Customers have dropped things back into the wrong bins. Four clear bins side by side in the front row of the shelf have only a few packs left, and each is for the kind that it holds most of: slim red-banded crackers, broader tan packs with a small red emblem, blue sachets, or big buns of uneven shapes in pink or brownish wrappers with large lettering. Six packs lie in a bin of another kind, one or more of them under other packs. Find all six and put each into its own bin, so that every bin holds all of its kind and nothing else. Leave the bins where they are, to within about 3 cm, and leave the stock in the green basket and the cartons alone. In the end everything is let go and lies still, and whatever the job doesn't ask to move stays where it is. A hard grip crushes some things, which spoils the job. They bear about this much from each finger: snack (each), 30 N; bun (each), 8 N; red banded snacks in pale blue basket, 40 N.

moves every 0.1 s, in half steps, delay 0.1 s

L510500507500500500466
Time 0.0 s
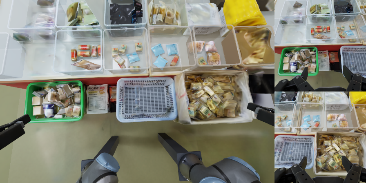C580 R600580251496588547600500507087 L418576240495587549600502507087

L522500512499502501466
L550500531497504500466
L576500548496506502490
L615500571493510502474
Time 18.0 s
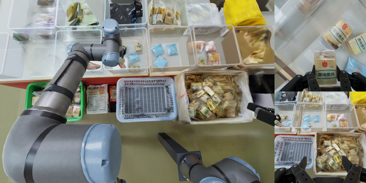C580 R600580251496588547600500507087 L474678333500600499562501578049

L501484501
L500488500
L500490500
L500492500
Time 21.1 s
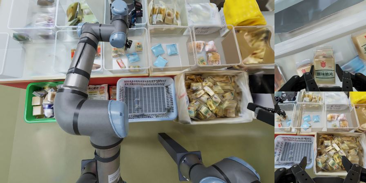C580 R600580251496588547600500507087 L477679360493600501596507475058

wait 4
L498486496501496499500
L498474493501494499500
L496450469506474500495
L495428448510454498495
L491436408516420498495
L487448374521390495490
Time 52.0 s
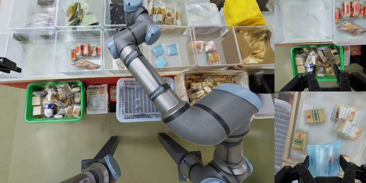C580 R503657345501600497470503595075 L360618289500600500600500506047

R579406501501506501500
R555442500
R534466499
R518480498
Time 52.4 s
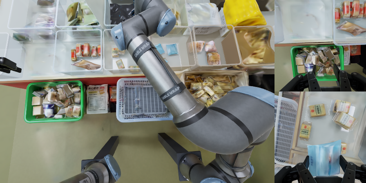C580 R511648346501600498473502596075 L360618289500600500600500506047

R510488498
R504492498
R503494500
R500494500
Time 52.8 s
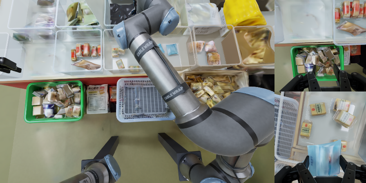C580 R512646345501600498473502596075 L360618289500600500600500506047

R500496500
hold
hold
hold
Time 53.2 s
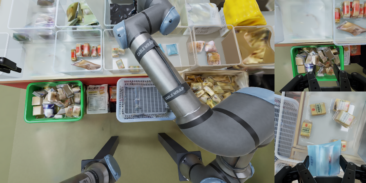C580 R513646345501600498473502596075 L360618289500600500600500506047

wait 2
R511498500
R521496498500502500500
R555496494500506500500
R583496494500508500500
R628498490500512500500
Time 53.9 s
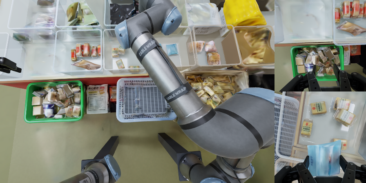C580 R516645345501600498474502597075 L360618289500600500600500506047

R661498488500516500500
R686508484500518500500
R703516484500520500500
R712550481500520500500
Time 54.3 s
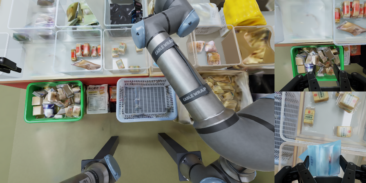C580 R536646344500600498480502598075 L360618289500600500600500506047

R717582481500520500500
R710616479500518500500
R702640480500518500500
R672654482501516499500
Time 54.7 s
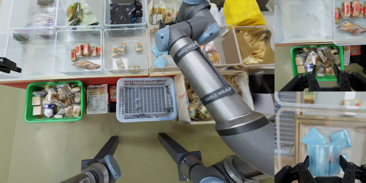C580 R561656342500600497488503599075 L360618289500600500600500506047

R644660485501512499500
R602652489501510499500
R569646491
R541624495
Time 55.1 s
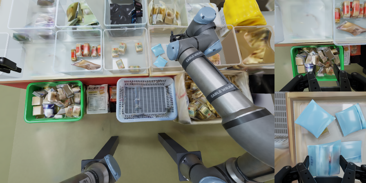C580 R577674340500600498493502600075 L360618289500600500600500506047

R523608497
R511582497
R506562497
R504542498499500499509
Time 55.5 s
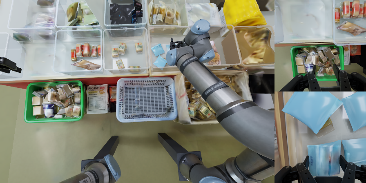C580 R580685340500600498494502600075 L360618289500600500600500506047

R501526499499500499509
R503516500499500499509
R501510499500500500509
R500508500
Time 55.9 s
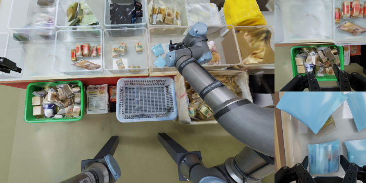C580 R580688340501600498494502600084 L360618289500600500600500506047

R501506501
R501506499
R501504499
hold
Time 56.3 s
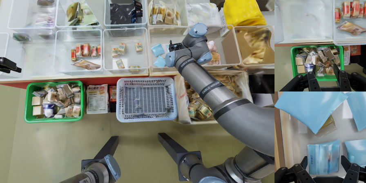C580 R580688340500600498494502600084 L360618289500600500600500506047

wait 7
R499486501
R499474501
R497434500500498500500
R494396503500496500500
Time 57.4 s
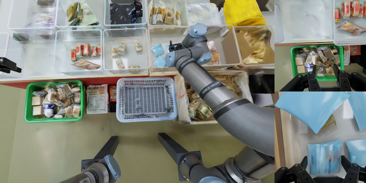C580 R580687339501600498494502600084 L360618289500600500600500506047

R472368495500474500500
R449352490501454501500
R408374478501414501500
R370402468503382503500
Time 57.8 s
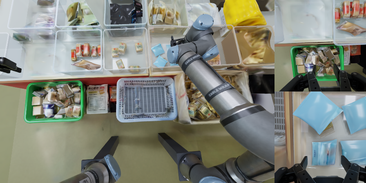C580 R577675339501600498486502599084 L360618289500600500600500506047

R352436461503364503500
R343462458503356503500
R369480464501378501500
R395490471501402501500
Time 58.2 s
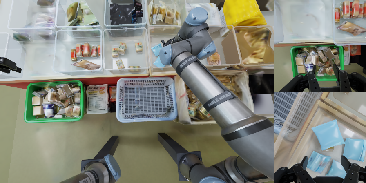C580 R559665334500600499433501574084 L360618289500600500600500506047

R429494482501436501500
R457496490503462500500
R477496495503480500500
R489496497501490499500
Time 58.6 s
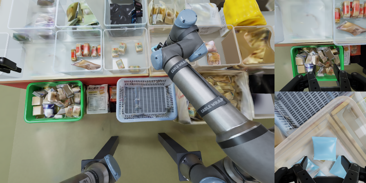C580 R551665332500600499416501554084 L360618289500600500600500506047

R494496500
R497496500
R499496501
R499496501
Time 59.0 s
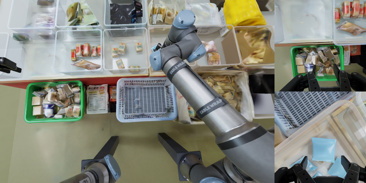C580 R550665332501600499415501552084 L360618289500600500600500506047

hold
hold
hold
hold
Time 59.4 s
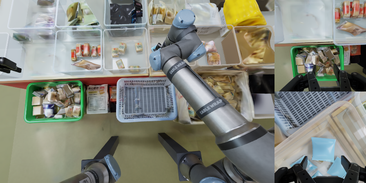C580 R550664332501600500415501552084 L360618289500600500600500506047

hold
R500510500499504501500
R500520500
R500546500500506503500
R500570500
R501586499
R501594499
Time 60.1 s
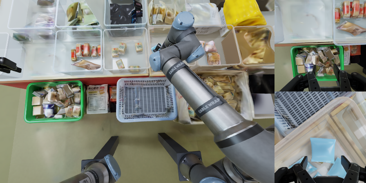C580 R550669332500600500416500554084 L360618289500600500600500506047

R501590499
R503582497
R503566497
R503550497
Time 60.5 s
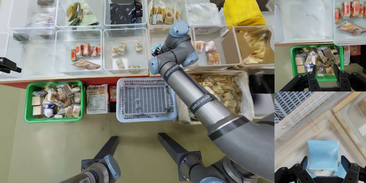C580 R550679332500600500416500555084 L360618289500600500600500506047

R501534499499500499494
R501524499499500499494
R500516497499500499494
R501510499
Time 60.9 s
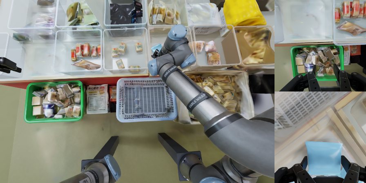C580 R550682332500600500416500555081 L360618289500600500600500506047

R501508499
R501508499
R501508499
R501508499
R501508499
R500508497
R500508497
R500508497
R500496497
R500484497
R500470497
R501456499
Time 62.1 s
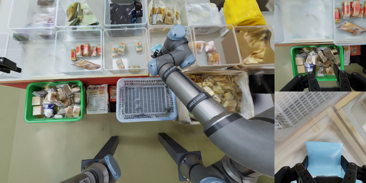C580 R550682332500600499416501555078 L360618289500600500600500506047

R500458500
R500468500
R500480500
R500488500
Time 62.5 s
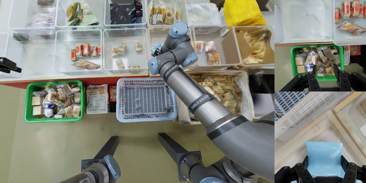C580 R550677332500600499416501555078 L360618289500600500600500506047

R499494501
R499496501
hold
hold
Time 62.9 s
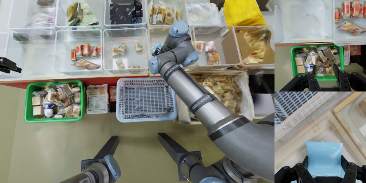C580 R550676332500600499416501555078 L360618289500600500600500506047

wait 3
R509502508500502500500
R515502517500504500500
R535502542500510500500
R555504561500516500500
R580506593500524500500
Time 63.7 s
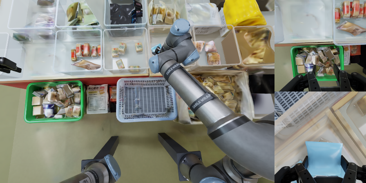C580 R552676334500600500417500556078 L360618289500600500600500506047

R602506616500530500500
R613516630500534500500
R619526636499536499500
R608540622499532499500
